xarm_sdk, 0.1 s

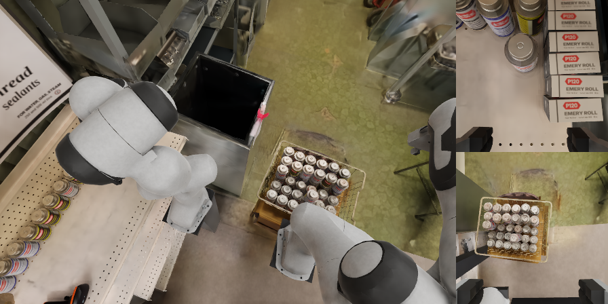R 311 -454 429, 0 0 -100, -1 -100 0, 78. L 182 576 183, 0 10 -100, 100 -1 0, 61. Camera -137 25 1029, 37 14 -92, 36 -93 0
right.set_servo_cartesian([310.9, -454.4, 429.3, 179.8, 0.2, -0.6])
right.set_gripper_position(848)
left.set_servo_cartesian([182.2, 575.8, 182.7, -179.7, -5.7, 89.3])
left.set_gripper_position(666)

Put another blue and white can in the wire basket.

right.set_servo_cartesian([310.9, -454.4, 429.2, 179.8, 0.2, -0.6])
left.set_servo_cartesian([169.3, 605.3, 171.9, -179.9, -5.6, 89.3])
left.set_gripper_position(681)
